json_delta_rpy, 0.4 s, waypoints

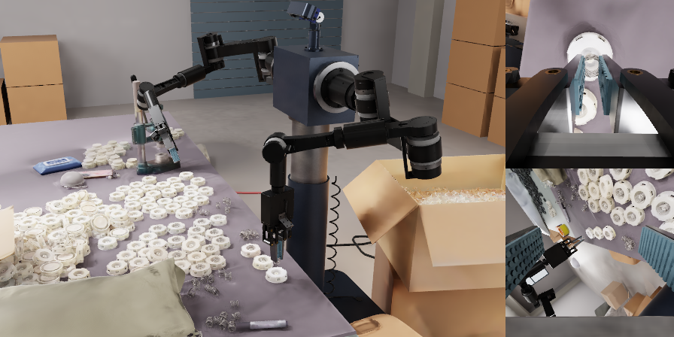R 492 -84 256, -9 85 -53, -38 -52 -77, 80. L 303 418 80, 0 0 -100, 94 35 0, 12. Camera 868 1736 873, -33 -88 -34, -94 35 0

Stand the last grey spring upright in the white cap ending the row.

{"right": {"position": {"x": -0.1, "y": 0.2, "z": -0.2}, "grip": 0.98}, "left": {"position": {"x": -1.5, "y": -6.8, "z": -25.6}, "rotation": {"roll": 0.1, "pitch": -0.1, "yaw": -0.1}, "grip": 0.14}}
